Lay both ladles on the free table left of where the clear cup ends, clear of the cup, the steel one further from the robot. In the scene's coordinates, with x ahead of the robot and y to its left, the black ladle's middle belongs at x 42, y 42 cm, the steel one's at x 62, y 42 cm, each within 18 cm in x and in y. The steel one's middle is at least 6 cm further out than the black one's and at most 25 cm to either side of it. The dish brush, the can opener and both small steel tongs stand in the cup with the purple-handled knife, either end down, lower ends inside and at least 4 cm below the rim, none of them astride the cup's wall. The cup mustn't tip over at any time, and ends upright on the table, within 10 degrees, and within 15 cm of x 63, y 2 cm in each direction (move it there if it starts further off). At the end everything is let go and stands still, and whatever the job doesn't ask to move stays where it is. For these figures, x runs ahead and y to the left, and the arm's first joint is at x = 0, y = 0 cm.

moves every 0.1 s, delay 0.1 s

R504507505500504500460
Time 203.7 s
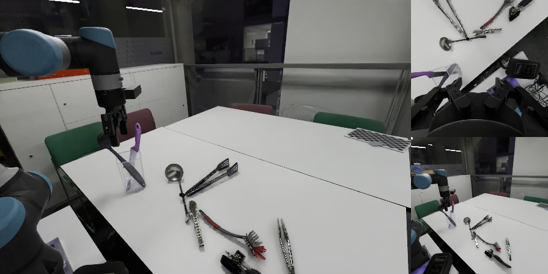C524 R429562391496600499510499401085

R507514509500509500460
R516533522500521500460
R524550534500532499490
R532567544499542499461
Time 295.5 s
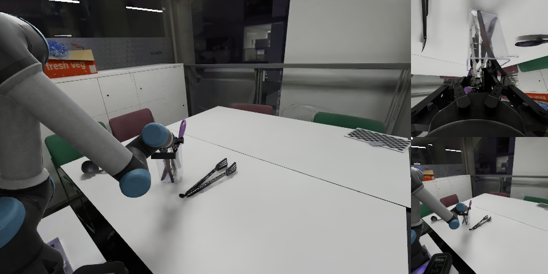C524 R454596454497551586400494500063

R500505500
R500504500
R499503500
R499503500
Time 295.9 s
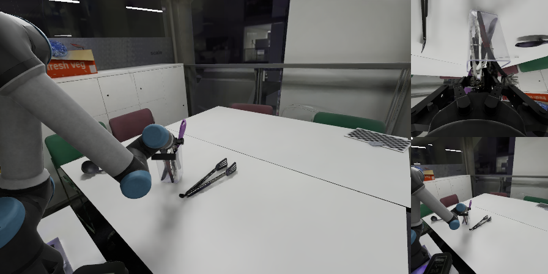C524 R454597454497551586400494500063

R499502500
hold
hold
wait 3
R500499499501500500516
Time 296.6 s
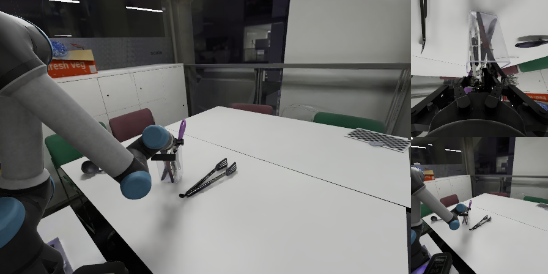C524 R454598454496551586400493500063

R501499499501500500516
R501499499501500500516
R501499499500500500516
R501496495500500500516
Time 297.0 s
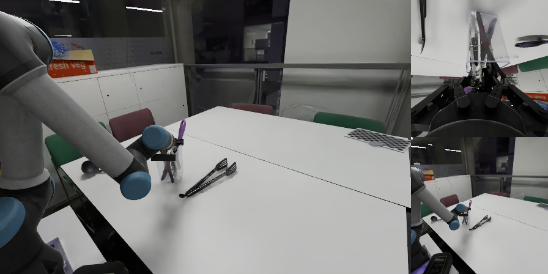C524 R454597454496550586400493500070

R501492491
R501481480
R501471471
R502460464500500500506
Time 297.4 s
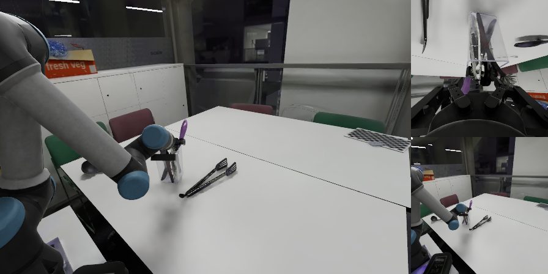C524 R454596452496550586400493500079

R501451459500500500506
R501450461500500500506
R501450465500500500506
R500459473
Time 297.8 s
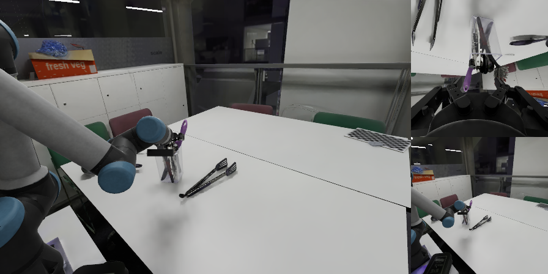C524 R454585443496550586400493500084

R500467480
R500478487
R500486492
R500492496
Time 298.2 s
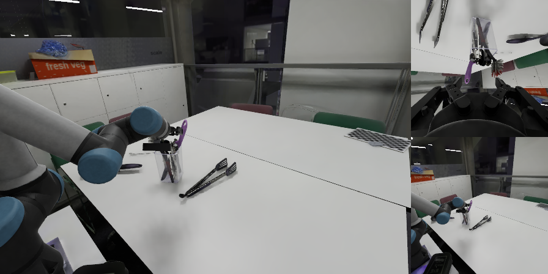C524 R454577438496550586400492500085

R501495498
R501497499
R501497500
R501498500
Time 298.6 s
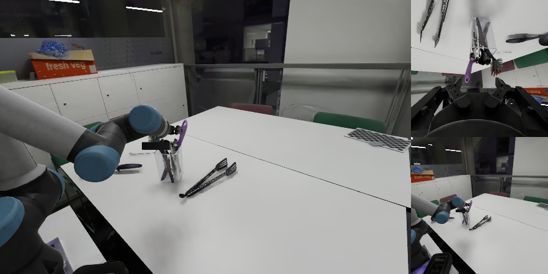C524 R454576437496550586400492500085

hold
hold
hold
hold
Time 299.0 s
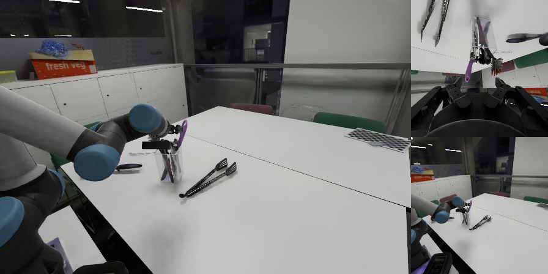C524 R454576437496550586400493500085

hold
hold
hold
hold
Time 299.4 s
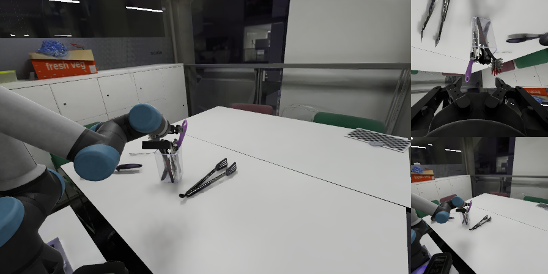C524 R454576437496550586400493500085

hold
hold
hold
hold
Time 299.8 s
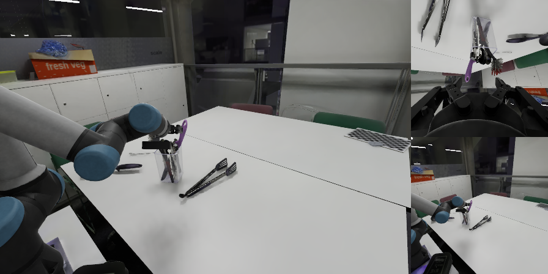C524 R455576437496550586400493500085

hold
hold
hold
hold
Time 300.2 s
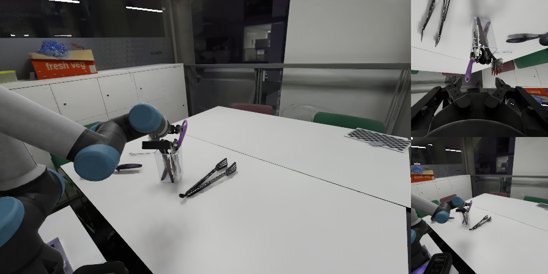C524 R455576437496550586400493500085

done
